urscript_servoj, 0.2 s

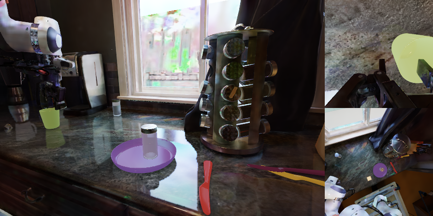R joints -8 16 45 -132 -10 148 45, 427 345 104, -1 13 -99, 4 99 13, 45. Camera -36 -393 252, 88 41 -23, 42 -91 -3
servoj([-0.1427, 0.2748, 0.7769, -2.2999, -0.1766, 2.5789, 0.7855])
rq_move(119)

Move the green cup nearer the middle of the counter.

servoj([-0.1016, 0.3116, 0.7349, -2.2971, -0.2463, 2.6057, 0.8332])
rq_move(118)
